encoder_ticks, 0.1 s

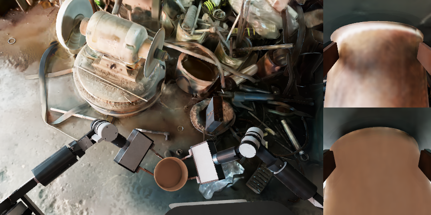R joints -75 94 46 -78 39 72 119, 311 60 46, -11 60 -79, -98 -18 0, 70. L joints -107 -72 144 -87 -75 71 -91, 335 175 44, -38 -67 -64, 83 -55 8, 69. Camera 222 201 950, 37 -6 -93, -5 -100 5
1194,3121,2573,1162,2497,2865,3398,70,832,1233,3683,1058,1197,2858,1016,69

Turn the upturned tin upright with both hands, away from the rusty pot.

1194,3121,2573,1162,2497,2865,3398,68,832,1233,3683,1058,1197,2858,1016,68
